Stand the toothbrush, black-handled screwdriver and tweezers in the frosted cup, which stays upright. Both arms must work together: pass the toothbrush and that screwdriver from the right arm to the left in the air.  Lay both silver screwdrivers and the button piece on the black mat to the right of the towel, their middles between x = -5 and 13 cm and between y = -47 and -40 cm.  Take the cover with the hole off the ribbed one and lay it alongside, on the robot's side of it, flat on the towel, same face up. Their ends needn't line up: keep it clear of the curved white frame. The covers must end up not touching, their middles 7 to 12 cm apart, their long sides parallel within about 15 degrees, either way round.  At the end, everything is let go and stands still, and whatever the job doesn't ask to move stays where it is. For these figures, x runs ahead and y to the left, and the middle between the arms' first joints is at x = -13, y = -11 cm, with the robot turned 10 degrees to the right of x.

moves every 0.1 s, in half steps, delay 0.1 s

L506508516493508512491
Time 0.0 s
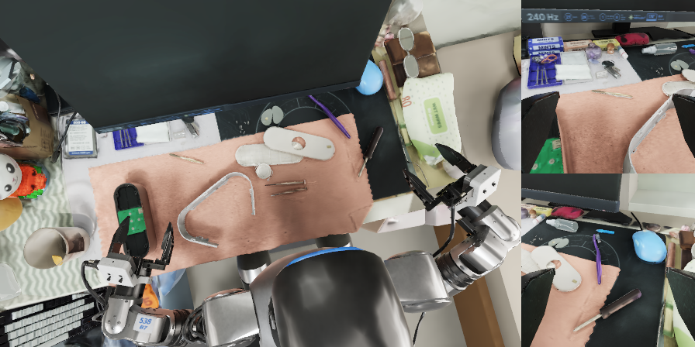C585 R578644273442526577581510558082e578649209 L445646245515525596599490487082e474655188

L510514533484514523491
L517524553472526545480
L521530568466534555484e437466495
L526536572462540560476e422456504
L530538572462544560483
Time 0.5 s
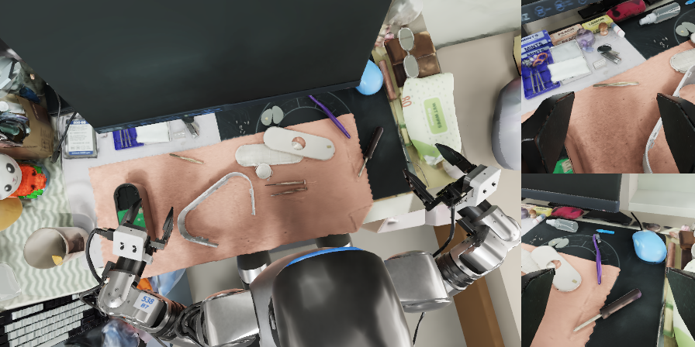C585 R578644273442526577581510558082e578649209 L449650255522547586594512470055e467651189

L526538566463546556475
L522540560463546556482
L519544552463546552491
L516544548464548550500
L515542541463552547500
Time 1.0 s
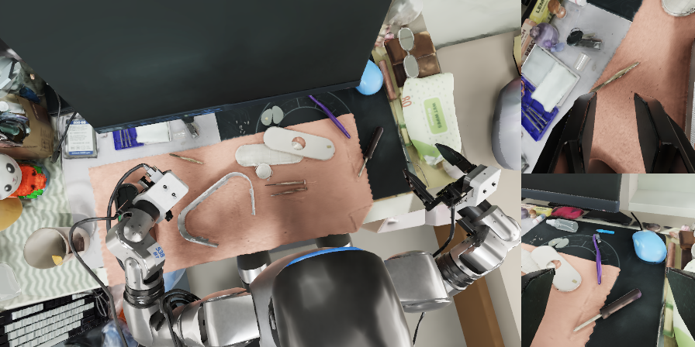C585 R578644273442526577581510558082e578649209 L456659269523578558564533430027e449639200

L514542534463552545500
L511546524460556542500
L509548519459558539500
L506552516463556536500
L505554513468552534500
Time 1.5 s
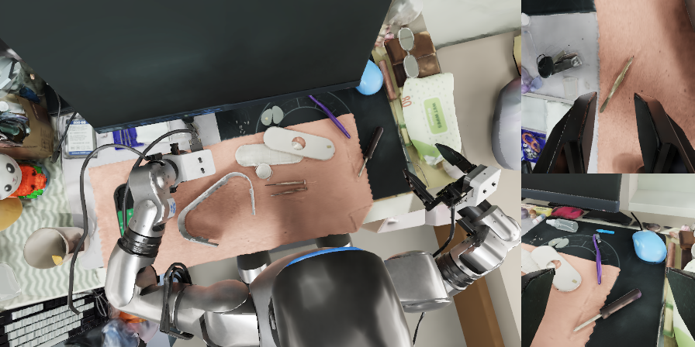C585 R578644273442526577581510558082e578649209 L462668276515596526515523404027e444630219

L501548509478534526500e512496544
L496540509490518518500e508494527
L492520508499506508500
L495502511
L495486517506500501500
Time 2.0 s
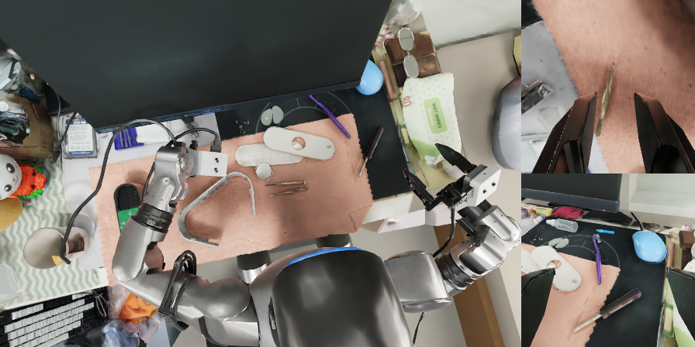C585 R578644273442526577581510558082e578649209 L463679275505600508492508401027e446630227

L497484518508498501500
L497484518508498501500
L498482519508500501500
L498486514506500501500
L498492510
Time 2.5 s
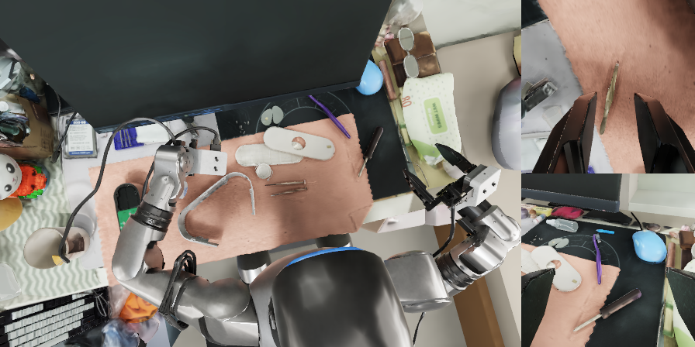C585 R578644273442526577581510558082e578649209 L463678276505599509492510401027e446630227

L498496506
L498498504
hold
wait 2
L500516500
L500534500
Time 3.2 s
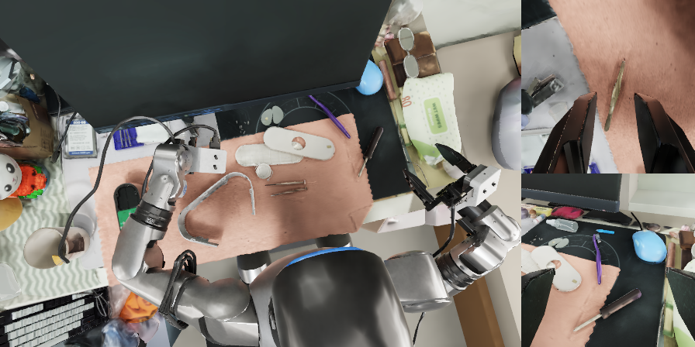C585 R578644273442526577581510558082e578649209 L463678277505599511492511401027e447630228

L499550497
L498556495
L497550497
L499544497500498500500
L499528497
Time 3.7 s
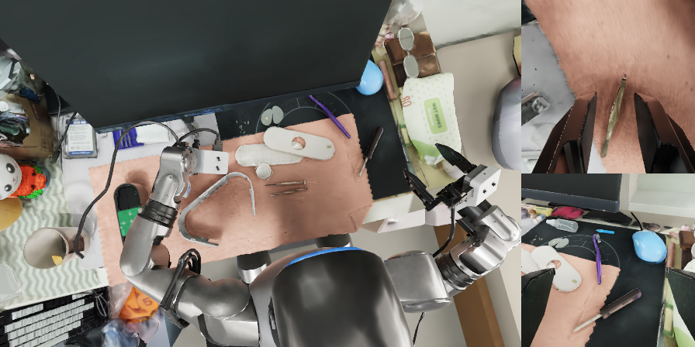C585 R578644273442526577581510558082e578649209 L463687278505599512492512401027e448634228

L500520496
L502520490
L503520488
L503520488
L503520488
L503520488
L503520488
R496510505497510497493 L501514487496500500474
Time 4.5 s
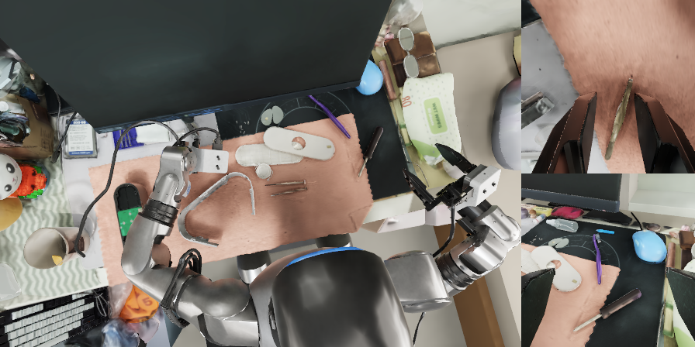C585 R578644273442526577581510558082e577649209 L463687279505599513492514401027e448634228

R492518508495522491493 L503506488496500500474
R488530512490536487485 L503506488496500500488
R487536516487544484488 L503506488
R489534515487538486488e466506483 L502506490
R490526513490530487494e494486467 L499506491
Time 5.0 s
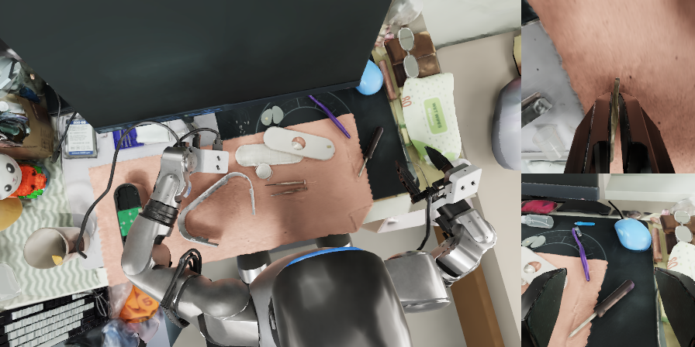C585 R576649275462534586592508538063e571651206 L463687279505599513493514401005e448634228

R492522509491522492493 L499474493
R481514509494516498495 L497442492496498498496
R477510512499514497491 L482410490511476489496
R475510513500516500493 L469398487523456482496
R478512515498520499491 L458412482533440475496
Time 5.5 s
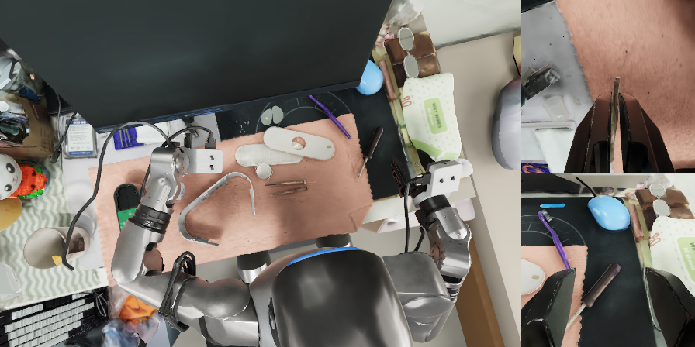C585 R576654276482544588598502519050e576643198 L459677276505599515502515401005e446630224

R479514513496522500494 L460426487540434472496
R480520511495524502500 L456436490542430472496
R481524509493528501500 L456432496544430473496
R481534514489534500500 L451430497545432476496
R478542515485538500500 L447428493546434478496
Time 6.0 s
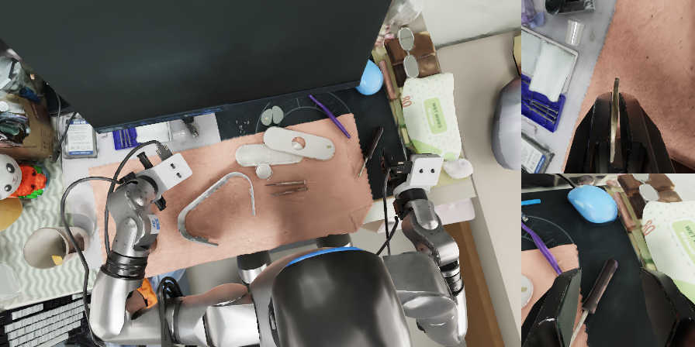C585 R573659280501548588600500499043e582640201 L448665271508591542555531422005e442624207

R479562513478546506500 L436426486548432479496
R483576510471550507500 L430426477546428478496
R486584507473544508500e440546548 L422430463546426478496
R490584504476534505500e454526531 L422438449544428478496
R496566500487522501500 L419446435542430477496
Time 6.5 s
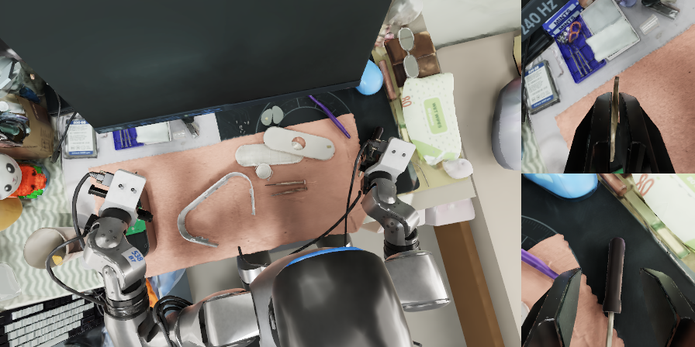C585 R568673284526562574594503465043e572653214 L434651266493571570591534475005e447633196

R496544500496510500500 L415448429542430479496
R497518501 L413454417542430479496
R497504503 L410458410542430477496
R494496504 L415464407539436480496
R494496504 L421470410535444480496
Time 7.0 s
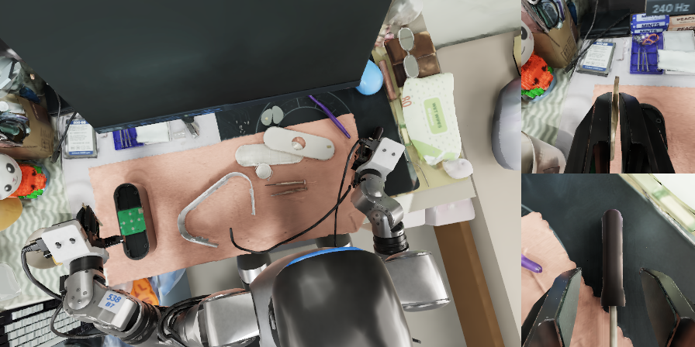C585 R568681283531566569591501458043e569654214 L414640250463548580593513535005e455643192

R494496504 L444482433523460486496
R495494502 L461490453515474489496
R497494503 L482500475504488495496
R497496503 L494504489
L501506498
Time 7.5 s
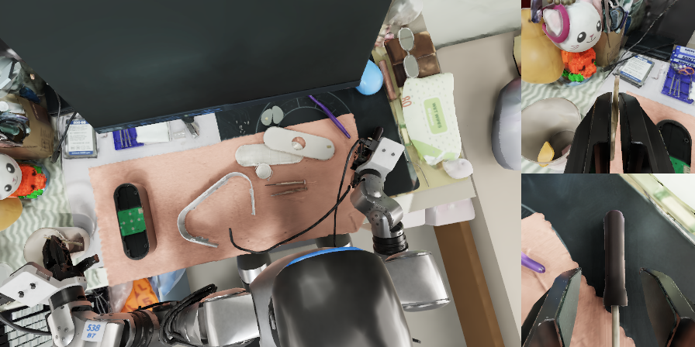C585 R567681283531565569591501458043e569654214 L403636238447538576581497558005e456645193

L502506501
L502506501
L502506501
L502504501
hold
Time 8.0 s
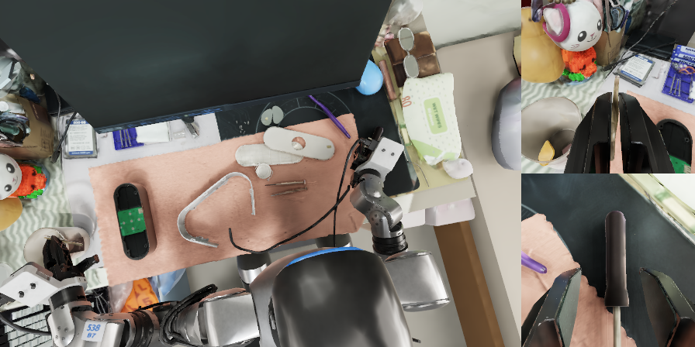C585 R567680284531565569591502458043e569654214 L403636238447539576581498558005e456645193

hold
hold
hold
R504516495 L470502494500504500496
R508532491500496500500 L441506490498510499496
R508542491 L418510484498514499496
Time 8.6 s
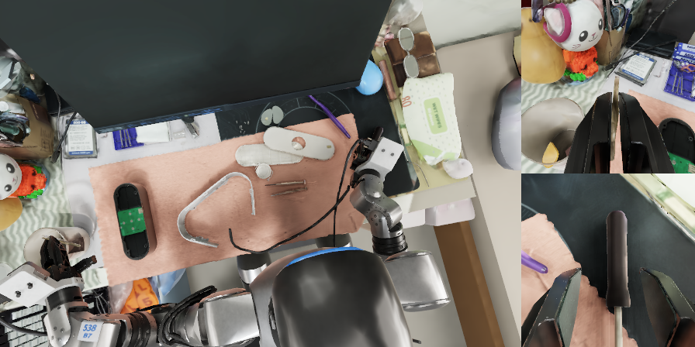C585 R567682283530565570591502459043e569654214 L401636237449540576583499556005e455643193

R506540496 L410514481500516500496
R503524499 L417528480501514498496
R502514494 L427540482501512498496
R502514490494498499500 L453572487501508498496
R502514490494498499500 L473594493
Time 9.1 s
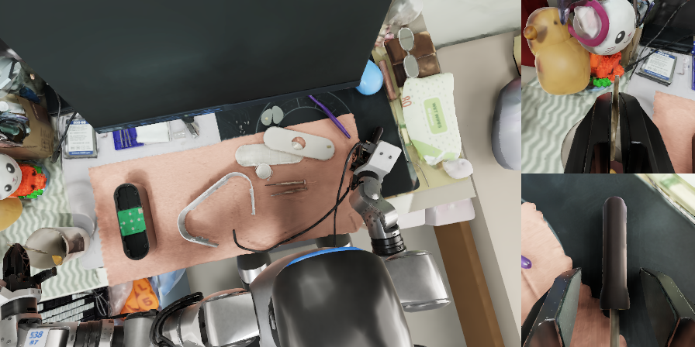C585 R568686284529563572591504459043e569654212 L383642234457541580588499548005e448634194

R502514490494498499500 L491592496
R500514489494500499500 L496574498
R501512492494500499500 L500554500
R501510492494500499500 L499544502
R502512490494498499500 L499524502
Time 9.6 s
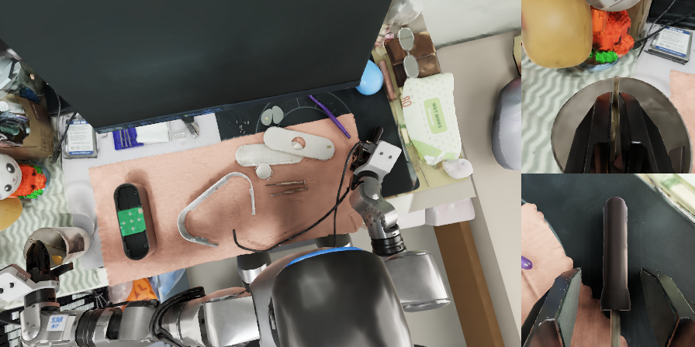C585 R568686284529563572591504460043e569654212 L381659233458541581589498546005e447635198

R502512490494498499500 L500510500
R501510492494498498500 L499496502
R501510492494500498500 L498494504
R501510492494500499500 L498494504
R501510492494500499500 L499496502
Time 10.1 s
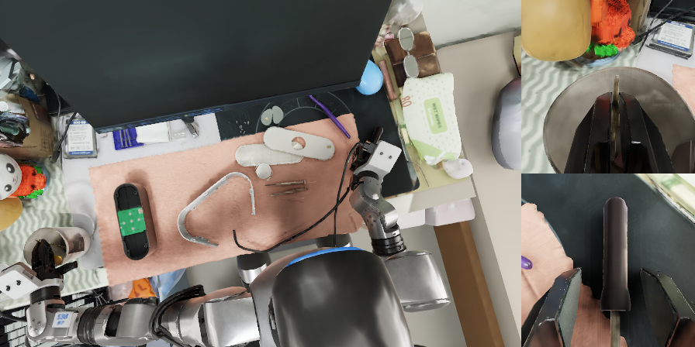C585 R568686284529563572591504460043e569653212 L381661233458541581589499546005e446634199

R501510492494500499500 L499496502
R501510492494498499500 L499496502
R501510492 L499496502
R499510491
R501510492
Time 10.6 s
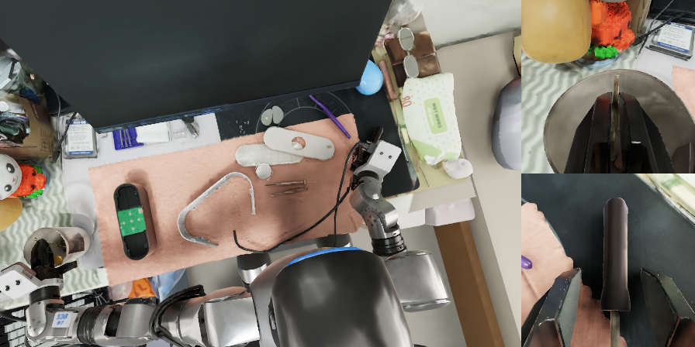C585 R568686284529563572592504460043e569653212 L381661233458541581589499546005e446634200

R501510492
R501506492494500499460 L500500500500500500514
R501504492494500499460 L500500500500502500512
R503502493496502498473 L500500500500502500508
R498502495497500501481
R497502497499500502481 L511480485
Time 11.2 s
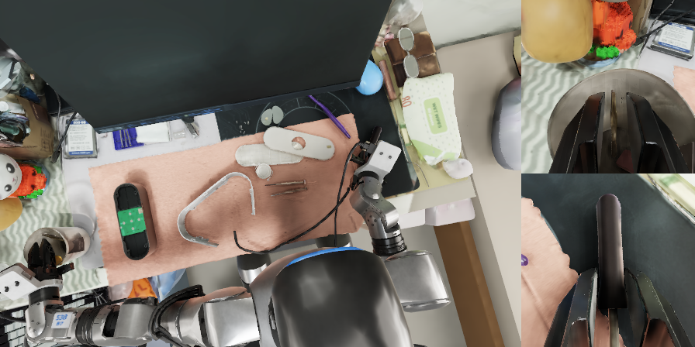C585 R568686283530564571592502460020e570653212 L381661233458541581589499546015e447634199

R497502497499500502481 L517458470
R492476499501496503490 L539434456
R484452502504492502490 L554424449506502501500
R449436507516470503490 L580438475512512492500
R420430514528454505490 L594448510518524484500
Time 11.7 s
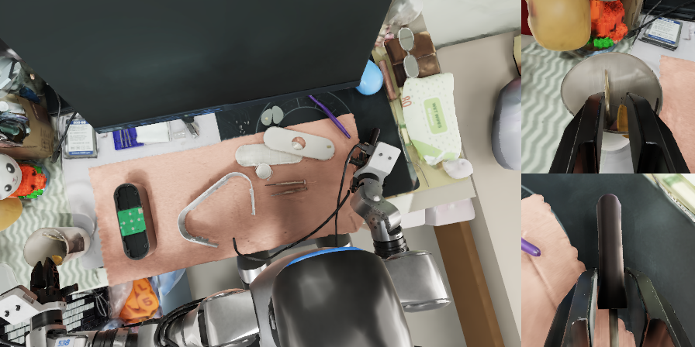C585 R566683282526565572593503464020e571653211 L389653223460543581589498545015e453639188

R388438513535438509490 L613472552524540469500
R375440514542432509490 L622488576526550459500
R371444508542430509490 L628496592527552453500
R366444504541430511490 L630500592526552450500
R362446498541428511490 L631500591523550451505
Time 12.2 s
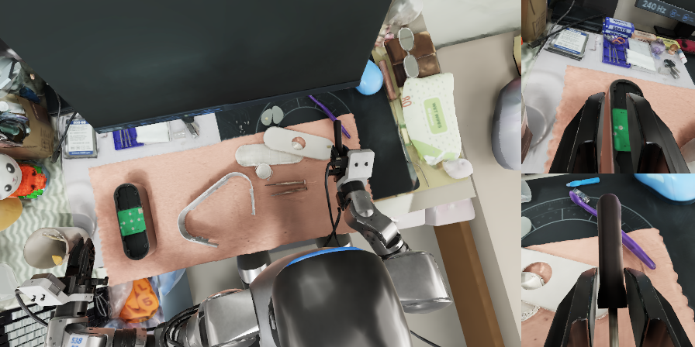C585 R543673283483546587599511514020e576650211 L415649238500533594594468511015e458643186

R361446495539428510490 L632500589521548450505e509524519
R358448487537428509490 L633500585519544450515e512528527
R356450480535428509490e479520559 L633498585517542449513
R355452473534428508490e466520564 L633496587515540450518
R357454469532428507490 L631496584512538451512
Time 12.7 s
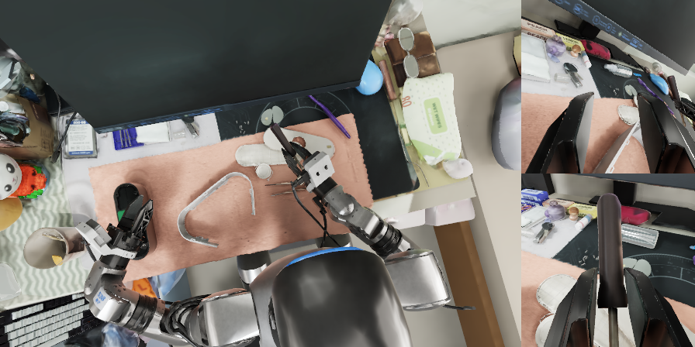C585 R512663281434521572574506567019e576652223 L445649258541510591573437473034e461650194

R370460469528436505490 L621496573510534456515
R385466468524444506490 L609498566508530460510
R419474476517462505490 L578498546504522471508
R445480485514474504490 L553500533502516479500
R475484493509488504490 L525500517500508489500
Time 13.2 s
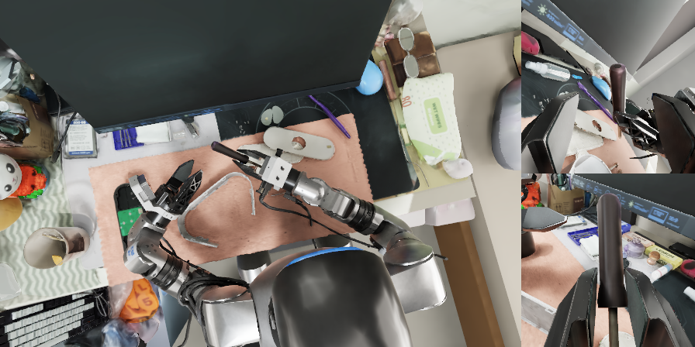C585 R487657276409510540540495592019e567655237 L468648273560489579545423455053e468658206

R489484500507494503490 L511498509501502492500
R497482503505498504490 L502498505
R496482505505500504490 L502496505
R496482505507500505490 L500496504
R496480505507500505490 L500496504
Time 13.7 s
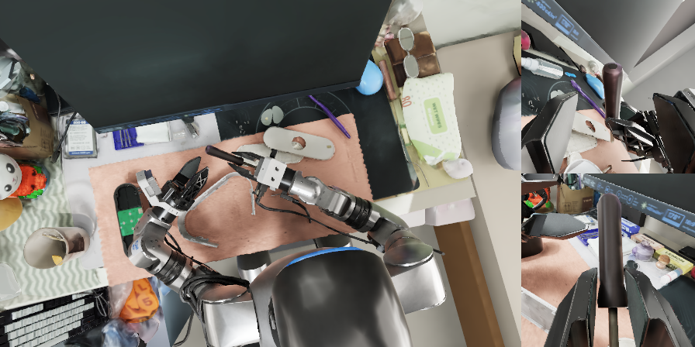C585 R485658275407510537536494593019e566655238 L470649274562488578542421455054e469658208

R498484504505500504490 L499496502
R500490504
R501494503
R501496503
hold
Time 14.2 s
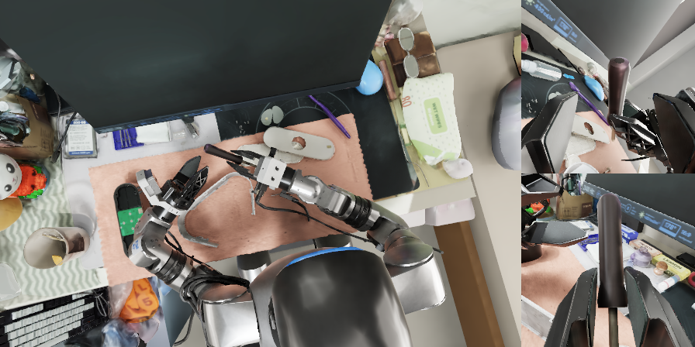C585 R485656276407508537536493593019e566655239 L470648274561487578541421454054e469658208

hold
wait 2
L512496514502500501495
L523494527502502501495
L532494537499502502489
L537496542497502503491
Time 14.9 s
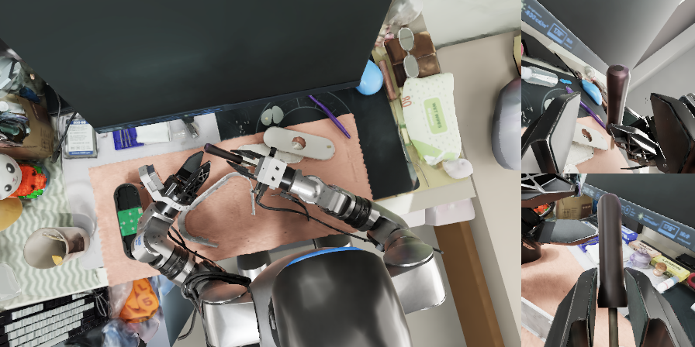C585 R485655276407507537536493593019e566655239 L472647278561484578540422452048e471659211

L531500535497500503492
L526502526
L516504513496500505460
L510502507497502503461
L506504502497502503477
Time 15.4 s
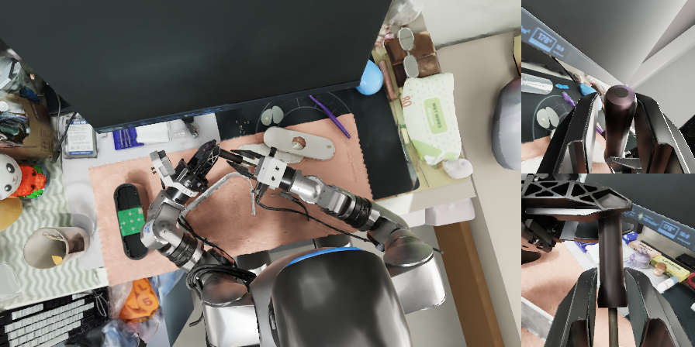C585 R485655276407507537536493593019e566655239 L477646283561485578540422453021e474660216

L504504502498500504482
L504504502498500504482
L504504502498500504482
L502504501
hold
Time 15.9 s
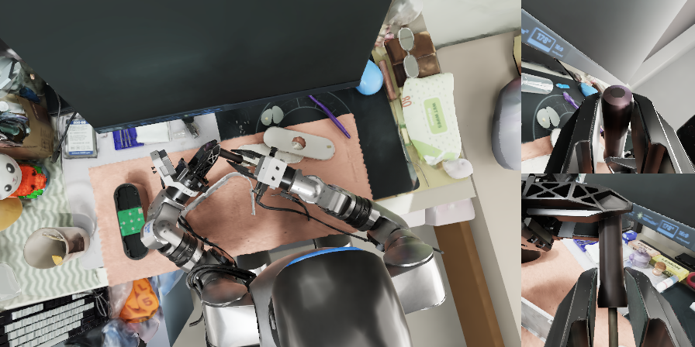C585 R485655276407507537537493593019e566655239 L478646284561486578541422453018e474660217

hold
hold
R498500499500500500523
R498500499500500500523
R499500497500498500518
L500496500
